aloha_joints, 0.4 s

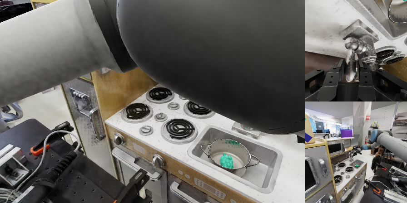R joints -218 -15 48 -110 -38 89, 834 -237 86, 38 71 -60, -77 60 22, 24. Camera 200 -308 507, 62 56 -55, 65 -76 -5
[-3.807, -0.259, 0.834, -1.919, -0.667, 1.558, 0.28]

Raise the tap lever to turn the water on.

[-3.811, -0.279, 0.859, -1.926, -0.670, 1.460, 0.28]
